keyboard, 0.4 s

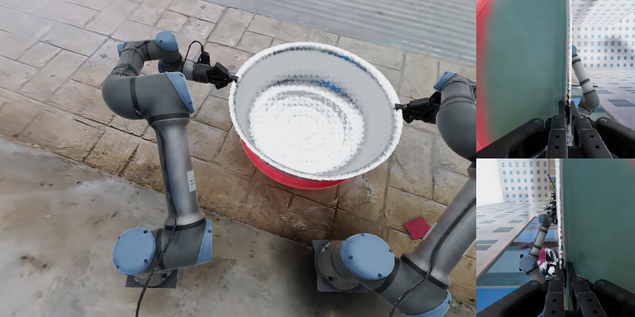R 634 787 664, -98 0 22, 0 100 0, 7. L 2 790 805, 98 0 -22, 0 -100 1, 7. Camera 1137, 2 88 48, 100 -2 0

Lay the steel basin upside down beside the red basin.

R> a1 r23 x7 L> r23 x7
